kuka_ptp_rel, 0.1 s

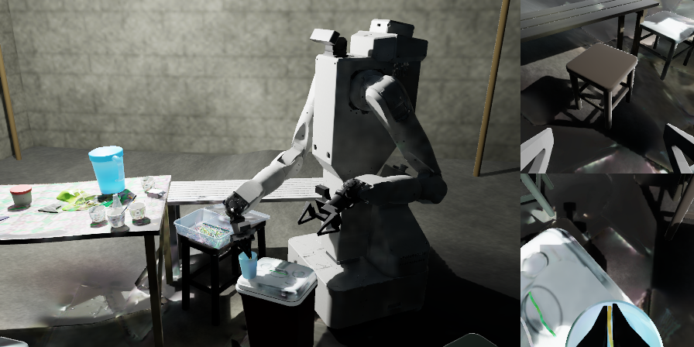R joints -22 -4 40 66 13 -19 60, 520 193 454, -9 77 -64, 99 0 -13, 4. L joints -33 8 25 -132 21 35 -3, 395 452 678, 88 27 -38, 30 -96 0, 89. Camera 979 1657 1347, -30 -89 -34, -95 32 0

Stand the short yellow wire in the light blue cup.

R: PTP_REL {A1 -0.06, A2 0.06, A3 -0.01, A4 -0.02, A5 -0.02, A6 -0.18, A7 0.09}
R: GRIP(19.1)
